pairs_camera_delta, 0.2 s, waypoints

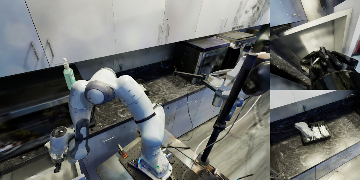R -482 497 891, -27 82 49, 22 55 -80, 12. Camera 1071, 1 -82 -57

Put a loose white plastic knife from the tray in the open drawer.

position x=-39 y=+64 z=+24 rotation rx=+0.2 ry=-0.4 rz=+0.9 grip=-12
